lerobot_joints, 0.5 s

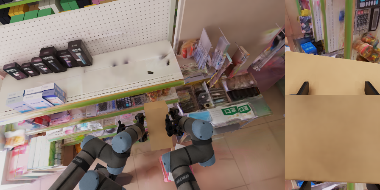R joints -48 -91 -114 -35 102 -83, 481 30 -46, 22 49 -84, 74 49 47, 88. L joints -92 -63 -137 -36 88 -121, 403 147 -47, 56 -5 -83, 74 49 47, 88. Camera 190 -21 868, 37 26 -89, 43 -90 -9
{"right_j1.pos": -48.2, "right_j2.pos": -91.0, "right_j3.pos": -114.4, "right_j4.pos": -34.7, "right_j5.pos": 102.4, "right_j6.pos": -82.8, "right_grip.pos": 100, "left_j1.pos": -91.6, "left_j2.pos": -62.6, "left_j3.pos": -137.0, "left_j4.pos": -36.1, "left_j5.pos": 88.1, "left_j6.pos": -120.9, "left_grip.pos": 100}

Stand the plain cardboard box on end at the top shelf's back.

{"right_j1.pos": -46.5, "right_j2.pos": -90.5, "right_j3.pos": -110.1, "right_j4.pos": -36.7, "right_j5.pos": 102.3, "right_j6.pos": -83.0, "right_grip.pos": 100, "left_j1.pos": -89.2, "left_j2.pos": -59.7, "left_j3.pos": -133.9, "left_j4.pos": -39.5, "left_j5.pos": 88.2, "left_j6.pos": -119.2, "left_grip.pos": 100}
